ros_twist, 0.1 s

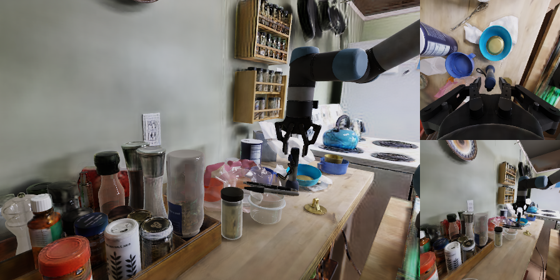R 379 57 148, 0 0 -100, -97 -23 -1, 45. Camera 91 744 320, 68 -71 -20, -72 -69 1

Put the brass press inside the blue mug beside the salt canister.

twist: {linear: {x: -0.004, y: 0.000, z: 0.078}, angular: {x: 0.00, y: 0.00, z: 0.00}}
gripper: {position: 0.048}
